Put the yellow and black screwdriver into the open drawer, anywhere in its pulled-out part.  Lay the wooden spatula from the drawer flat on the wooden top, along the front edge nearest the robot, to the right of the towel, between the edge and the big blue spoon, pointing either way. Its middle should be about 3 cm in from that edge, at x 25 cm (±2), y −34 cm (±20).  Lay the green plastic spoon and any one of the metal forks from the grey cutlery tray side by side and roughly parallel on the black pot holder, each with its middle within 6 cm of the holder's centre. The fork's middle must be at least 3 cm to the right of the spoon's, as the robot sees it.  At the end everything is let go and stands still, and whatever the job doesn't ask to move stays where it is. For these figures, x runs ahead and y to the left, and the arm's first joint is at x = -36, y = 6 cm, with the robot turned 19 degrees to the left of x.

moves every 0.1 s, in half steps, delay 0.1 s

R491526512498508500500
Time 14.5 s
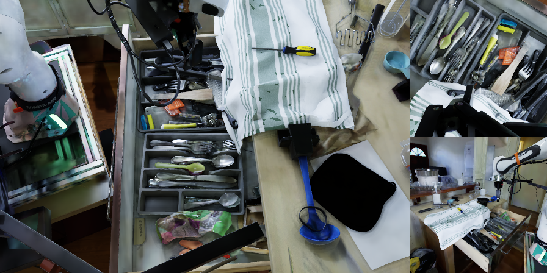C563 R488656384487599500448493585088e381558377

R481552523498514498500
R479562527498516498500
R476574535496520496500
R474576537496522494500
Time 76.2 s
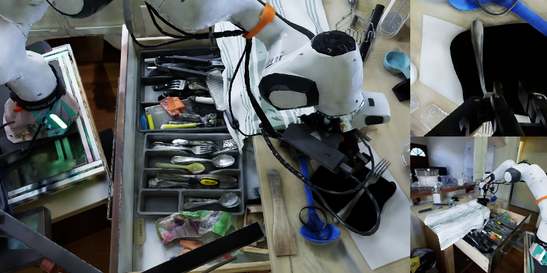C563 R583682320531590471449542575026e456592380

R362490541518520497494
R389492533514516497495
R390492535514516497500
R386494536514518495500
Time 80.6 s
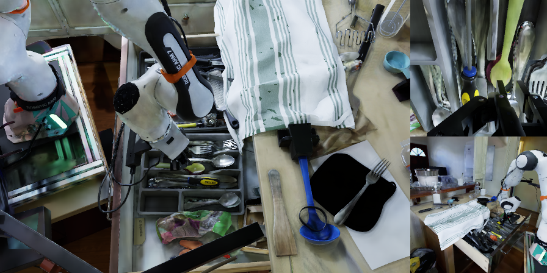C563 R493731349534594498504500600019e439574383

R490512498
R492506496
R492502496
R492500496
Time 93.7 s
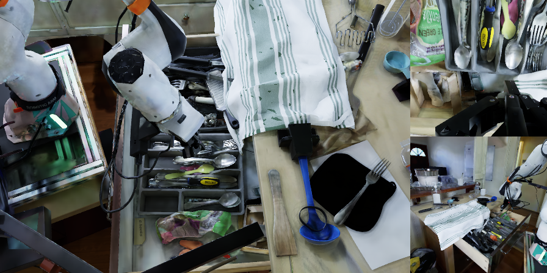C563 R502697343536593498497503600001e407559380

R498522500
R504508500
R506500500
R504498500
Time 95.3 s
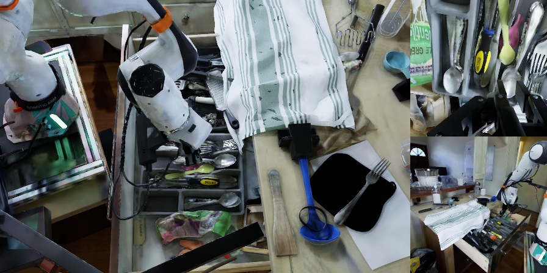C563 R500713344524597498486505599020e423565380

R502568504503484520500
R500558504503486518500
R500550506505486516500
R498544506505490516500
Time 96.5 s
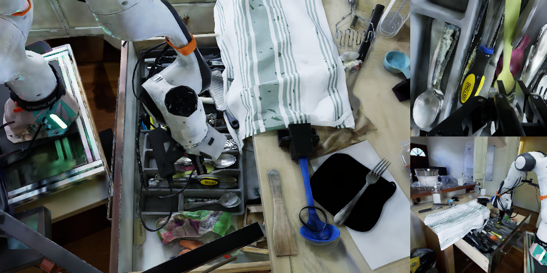C563 R500732346508600500471502596020e440575380

R496502502504498506500
R494498500504500506500
R492498500504500506500
R492498500504500506500
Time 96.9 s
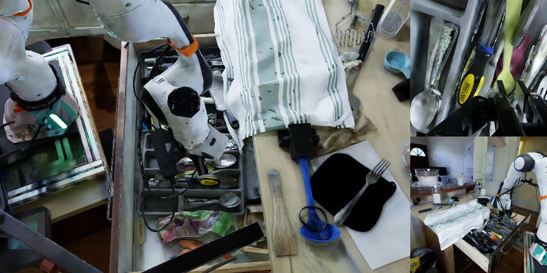C563 R500733346507600500470502595020e441576381

R494496498
R496496498
R498496500
R498496504
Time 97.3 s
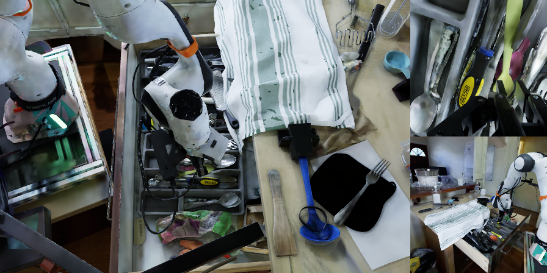C563 R499733346505600502470500595020e441576380

R500496504
R500496504
hold
hold
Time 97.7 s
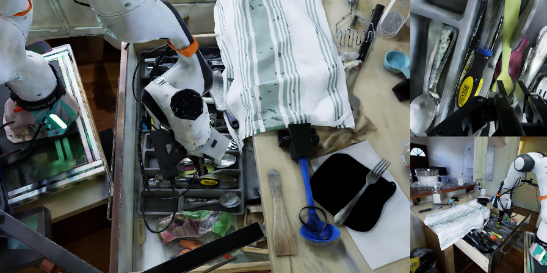C563 R500733346505600502470500595020e441576380

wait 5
R496500500
R496500500
R496500500
R496520502
R496536502498498502500
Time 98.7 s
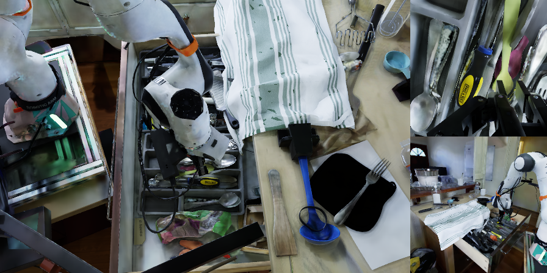C563 R500733346505600502470500596020e441576381

R500540502
R502548500
R508550496
R514550491
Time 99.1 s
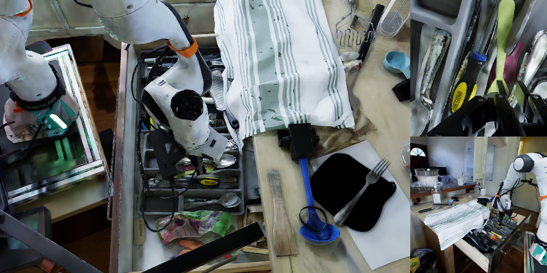C563 R498736348503600503470498595020e443577380

R517540487
R519538487
R519538487
R519534489
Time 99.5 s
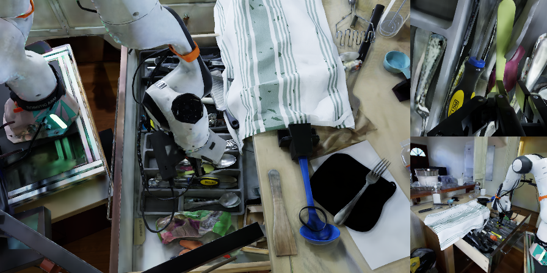C563 R497739348502600503470498595020e445579379

R517534489
R517534489
R517534489
R517532489
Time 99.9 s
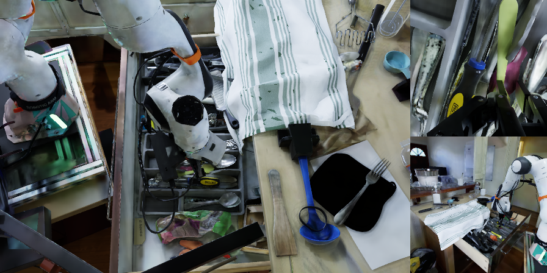C563 R497741348502600503470498595020e446580379

R517530489
R515530489
R514530489
R514530489
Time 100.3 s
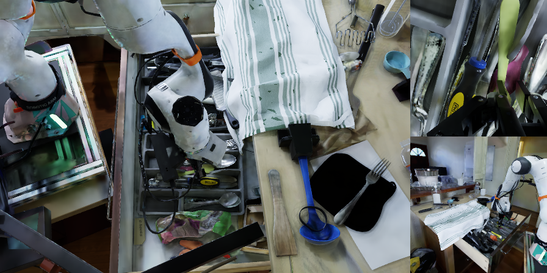C563 R498741348502600503470498595020e446581378

R514530489
R510528490
R504528490
R502526490
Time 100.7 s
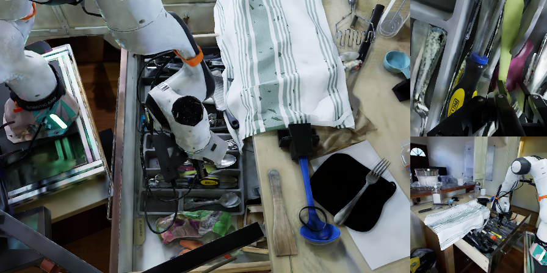C563 R499742347505600502470499595020e447581378

R500526490
R500526490
R498526490
R498526492
R498526492
R498526492
R498526492
R498526492
R496526492
R498502492
R500478492
R500476492
R498476496
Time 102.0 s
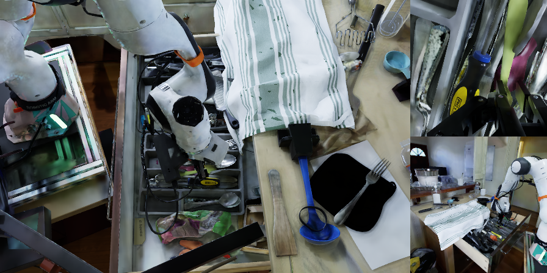C563 R500741346505600501470500595020e447582378

R498482502
R496488506
R496498506
R496504506
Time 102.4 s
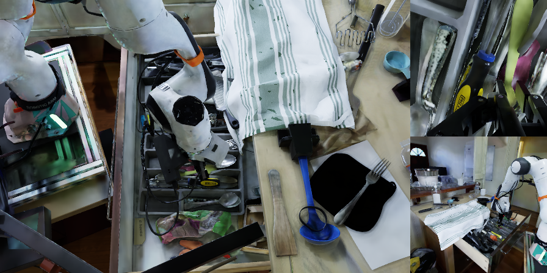C563 R500741346505600500469501595020e447582379

R496510506
R496516506
R498518506
R498524506
R498526506
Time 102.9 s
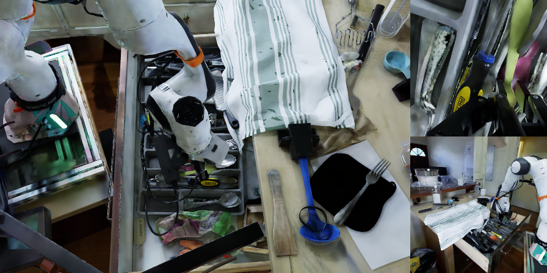C563 R500741346505600500469501595020e447582378

R498528506
R498528506
R498528506
R496528506
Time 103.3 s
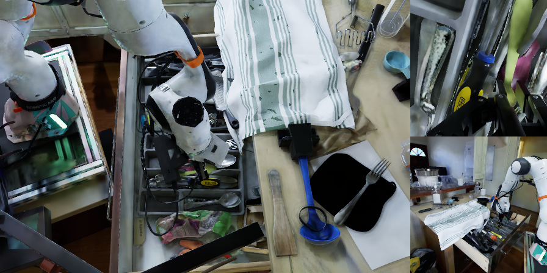C563 R500741346505600501470501595020e447582378

R496528506
R496528506
R496528504
R496528504
R496528504
R496528504
R496528504
R496528504
R496528504
R496528504
R498502500
R498478496
R498476496
R498476498
R496482504
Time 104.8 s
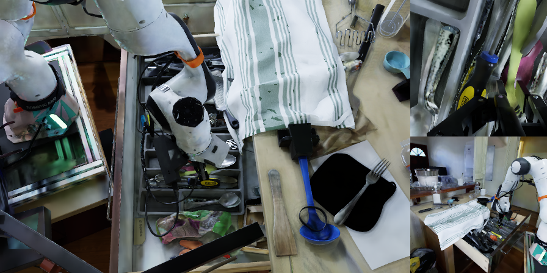C563 R500741344505600500469502595020e447582378

R496486508
R496498508
R496504508
R496510508
R496516508
R498516508
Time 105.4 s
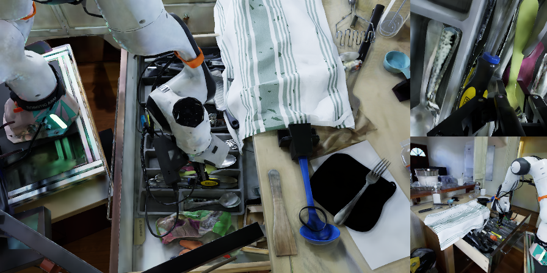C563 R500741344505600500469502595020e447582378

R498520508
R498524508
R498526508
R498530508
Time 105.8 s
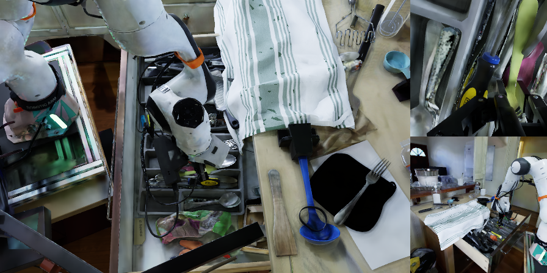C563 R500741344505600500470501595020e447582378

R498530508
R498530506
R496530506
R496530506
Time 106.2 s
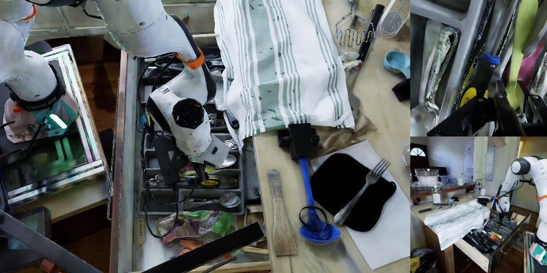C563 R500741344505600501470501595020e447582377

R496530506
R496530506
R496530506
R496530506
R496530506
R496530506
R496530506
R496530506
R496530506
R496508506
R496486506
R488474507500498504505
R478460509500498506505
R458460506500500506500
R442460505502502506500
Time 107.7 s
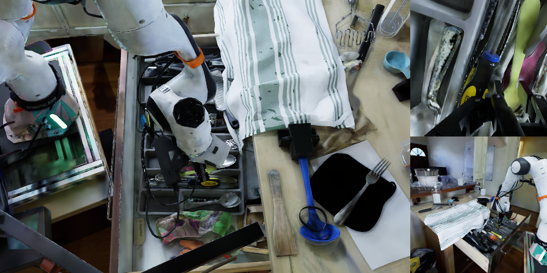C563 R500740344505600500469502595025e447581378

R442466507502502506500
R442476507502502506500
R448482509
R458486510
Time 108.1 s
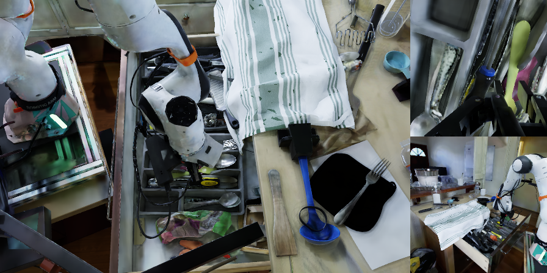C563 R495738343503600499470501595025e444579379

R468492508
R478496505
R486500503
R490504504
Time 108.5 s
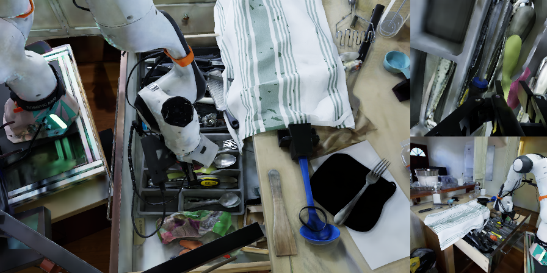C563 R491739343501600500470500595025e444578379

R492506504
R492510502
R492512502
R494512500
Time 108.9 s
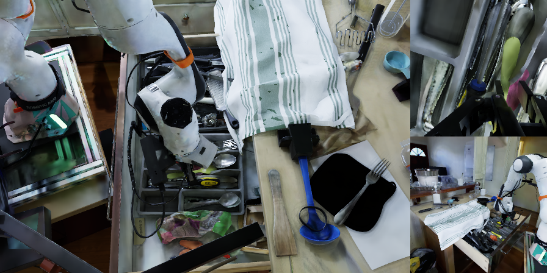C563 R491740344501600501470500595025e444579378

R494514500
R494514500
R492514500
R492514500
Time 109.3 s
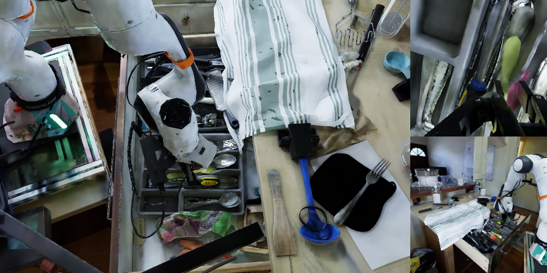C563 R491740344502600501470500595025e444579377

R492514500
R492512500
R492512500
R492512500
R492512500
R492512500
R492512500
R492512500
R492512500
R492512500
R494500500494498500500
R498486500490500498500
R494480498478500495500
R490476496466502492500
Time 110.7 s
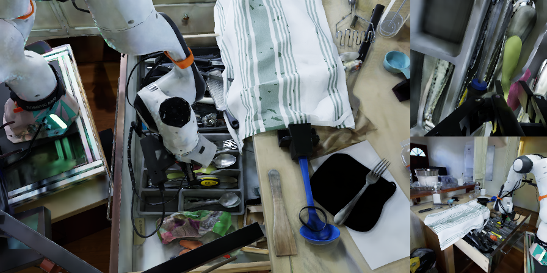C563 R491740343503600498469502595025e444579378

R486480501457504490500
R484488503455506488500
R486496505468504492500
R488504501482504495500
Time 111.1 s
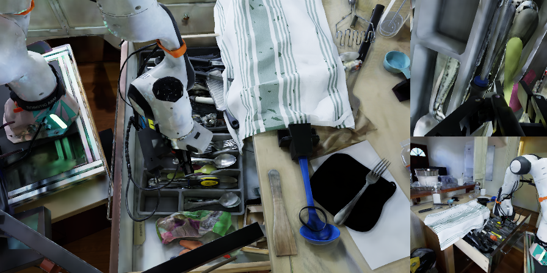C563 R491739343508598480470521593025e446580387

R492506492492504496500
R495504486496506496500
R500504492498506496500
R502508498
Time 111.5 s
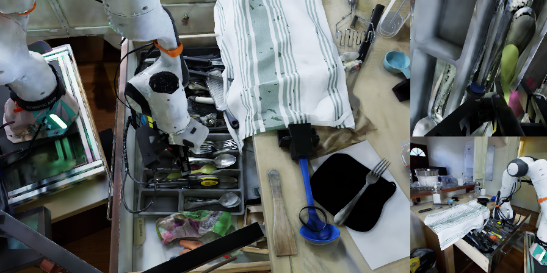C563 R489741343508596474470527592025e449583390

R504510500
R504512500
R504514500
R502516500
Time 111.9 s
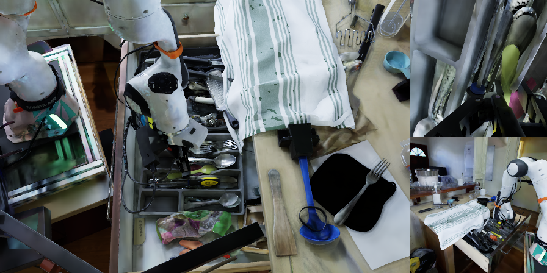C563 R489741343510596474471528592025e449583389

R502516500
R500516500
R500516500
R500516500
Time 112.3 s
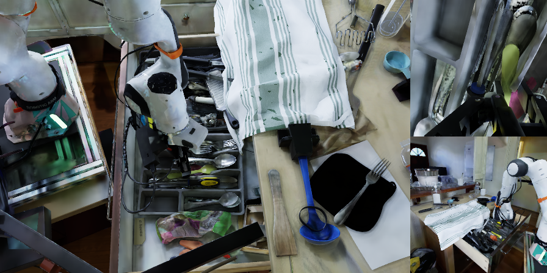C563 R489741343510596474471528592025e449584389

R500516500
R500516500
R500516500
R500516500
R500516500
R500516500
R500516500
R500516500
R500516500
R500514500494504498500
R500514498488504497500
R500514498482504495500
R498512496478504495500
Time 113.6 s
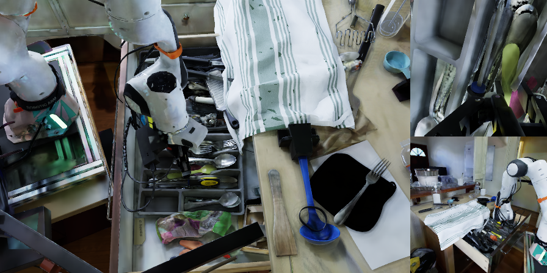C563 R490741343511595471472531591025e450584390

R496512496482504497500
R496510496488502499500
R496510498494504500500
R496510498
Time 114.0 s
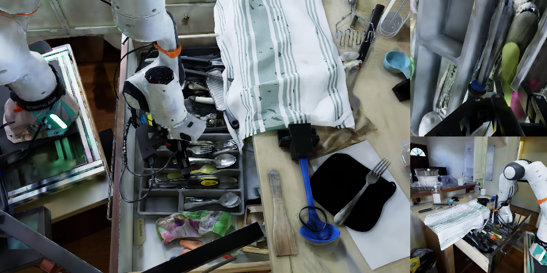C563 R490742343514592464472539588025e453588395

R496510498500504502475
R494510498500504502475
R494510500500504502479
R490514508502504504489
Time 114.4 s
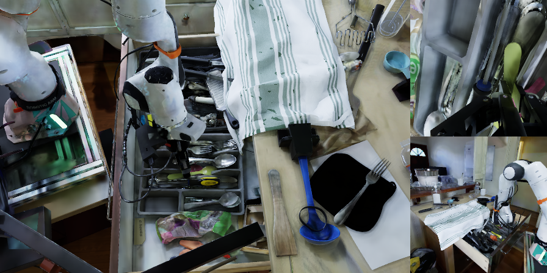C563 R490741341515591462473540587011e453588395

R490516508502504504489
R490516508502504504490
R490516508
R490516508
R490516508
R490514508
R490506508
R490496508
R490484508
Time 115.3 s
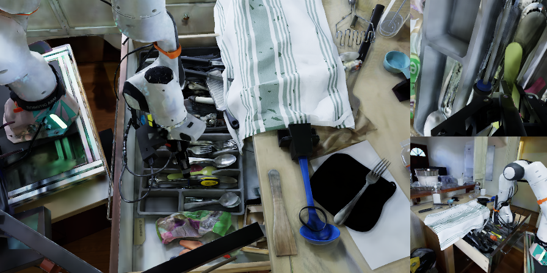C563 R490741341515591462473541587011e453588396

R490474508502504504490
R492456508
R492442508
R494426510506502502490
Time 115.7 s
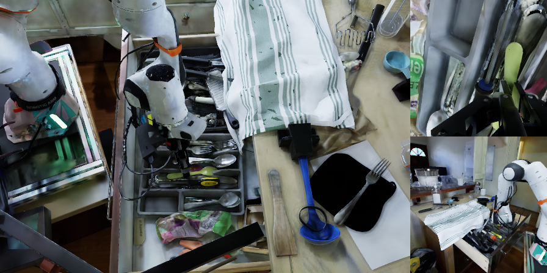C563 R490739341513591460473542587011e451587400

R493416516508502500490
R491432522510500500490
R487452527510500500490
R485474525510500502490
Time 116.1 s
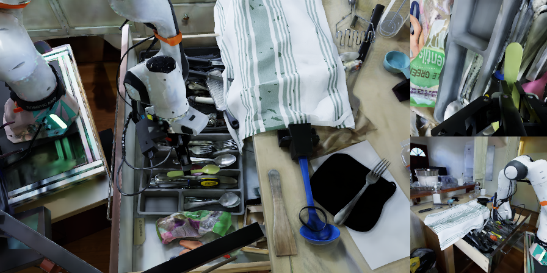C563 R491730340513590459474543586011e446583407

R485484519510502502490
R487488515508502502490
R491488514508502502490
R493486514508500500490
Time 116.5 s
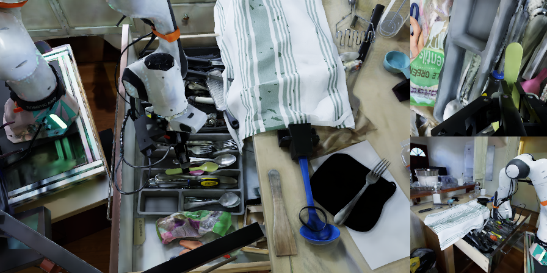C563 R490729341513591460474542587011e443581408

R497488514506500500490
R498492510
R498496504
hold
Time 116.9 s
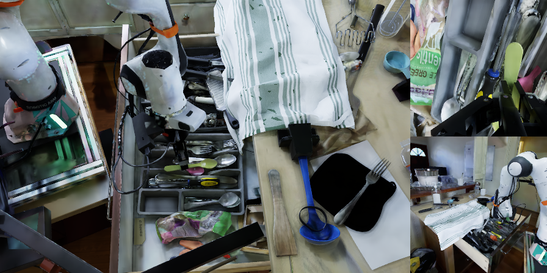C563 R489727343513592463474539588011e441579407

R500504496
R502504494
R502504496
R504504496
R504504496
R504504496
R504504496
R504504496
R504504496
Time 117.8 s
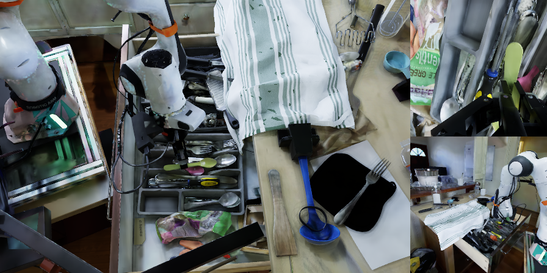C563 R489727343512592464474538588011e440578407

R506502496
R506502498
R504500498
hold
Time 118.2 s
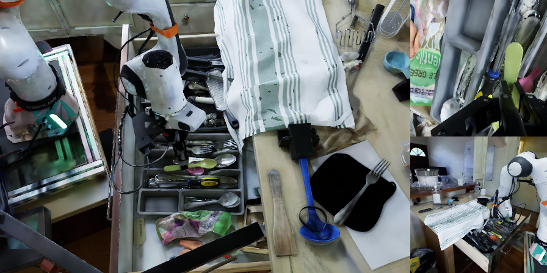C563 R489728343512592463473539588011e441579408

hold
hold
R502460496502500498490
R506422492502498498490
R508380492504496498490
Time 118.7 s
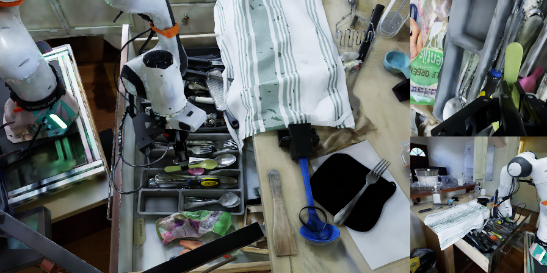C563 R490726341513592462474540588011e439578409

R504356504508492500490
R505348512512488499490e348438555
R507344512516488501490e352446545
R527350511518484501490e377456524
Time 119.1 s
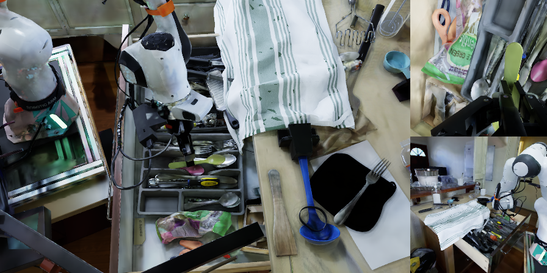C563 R495706337516591461473542587011e426574419

R546356506518482501490e406466509
R576374504518480501490
R596394501516478501490
R598422501514478501490
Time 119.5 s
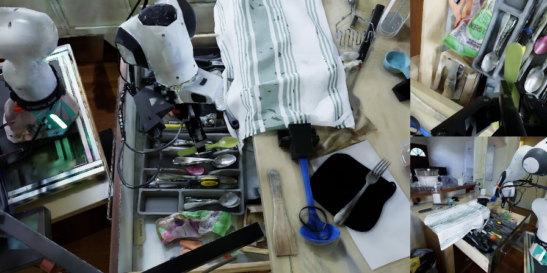C563 R504685338521593469467536587011e413569421

R594442501514480501490
R582460500514482501490
R584470500516482501490
R586472502516482501490
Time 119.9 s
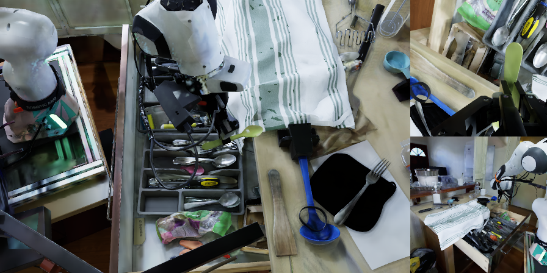C563 R518675338524593474460534585011e415568417

R580474502516484501490
R584472500518482501490
R588470498518482499490
R576474498516484499490
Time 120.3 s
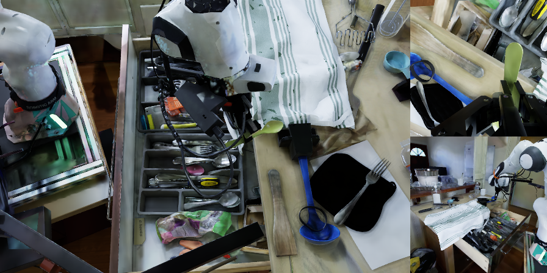C563 R530671337526594480454531583011e421567409

R578472494516484499490
R580474492514482499490
R566480495514484499490
R572484489512484499490e550522462
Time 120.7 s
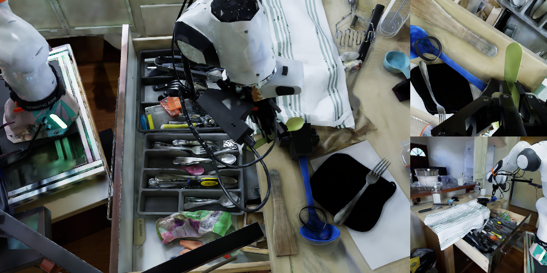C563 R542668336529595487449527581011e428568402

R575488482512486501490
R559494485508488504490
R565500479506488504490
R573506474506486504490
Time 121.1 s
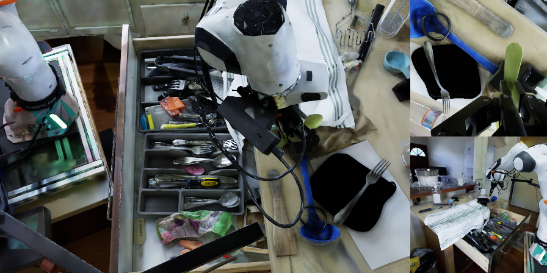C563 R552666334532595494444524579011e434572397

R583510470508486502490
R586512462508486502490
R584516458506486502490
R582516458506486502490
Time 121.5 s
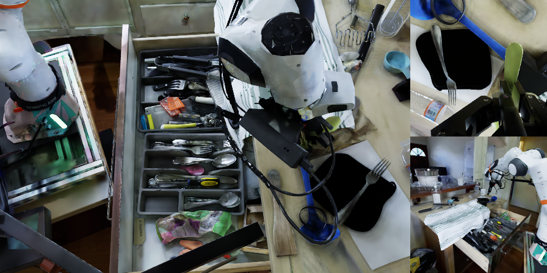C563 R563666331533594500440521577011e443578394

R580516462506486502490
R578516464506486504490
R574524464506486502490
R572532464506486502490
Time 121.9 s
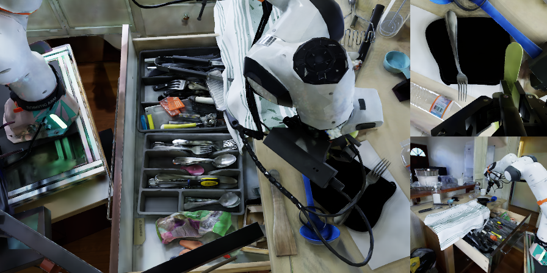C563 R573668325534594505435519574011e453587387

R558558467504490502490
R545578472502492504490
R531588478502494504490
R521568487502494504490
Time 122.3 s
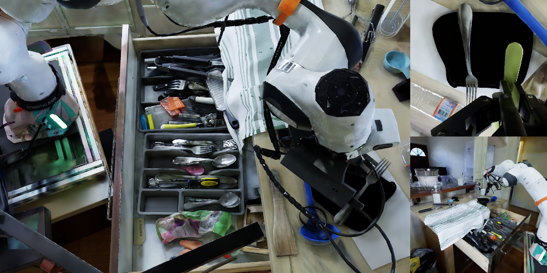C563 R581676321534594508433518572011e459597381

R515558489
R512544489
R508538492
R506534490e505514484
